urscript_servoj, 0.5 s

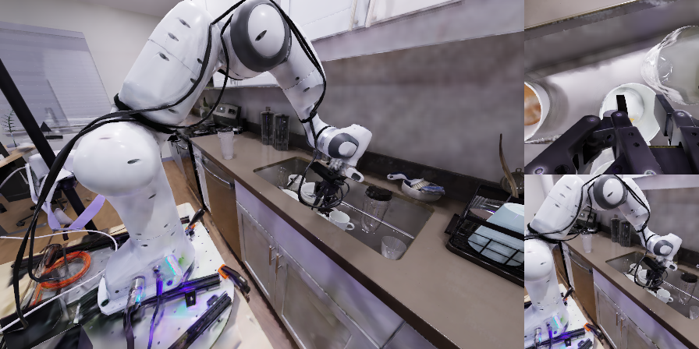R joints -7 40 -6 -100 10 121 -1, 560 -101 -35, -30 16 -94, 29 95 6, 32. Camera 29 -416 412, 53 72 -45, 80 -60 -1
servoj([-0.1247, 0.6962, -0.0972, -1.7508, 0.1710, 2.1161, -0.0176])
rq_move(164)

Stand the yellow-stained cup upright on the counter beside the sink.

servoj([-0.2010, 0.8412, -0.0927, -1.5576, 0.2099, 2.0276, -0.0378])
